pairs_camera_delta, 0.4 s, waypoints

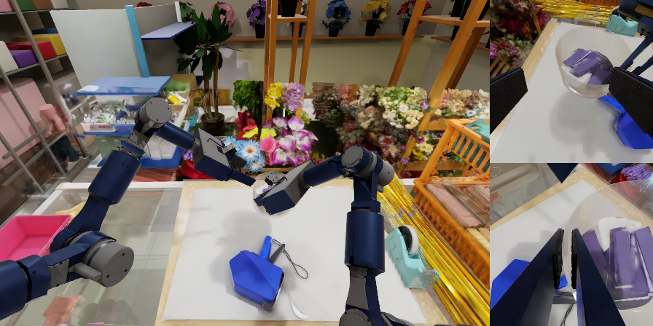R 45 107 673, -54 38 75, 60 -45 66, 7. L 2 26 696, 75 41 53, 25 56 -79, 85. Base. Camera 659, -2 -81 -58

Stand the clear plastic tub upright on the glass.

R: position x=-47 y=+30 z=-30 rotation rx=-1.2 ry=-8.6 rz=-6.3 grip=-7 | L: position x=+0 y=+0 z=+0 grip=+1 | base forward=+0 left=+0 turn_left=+0.0
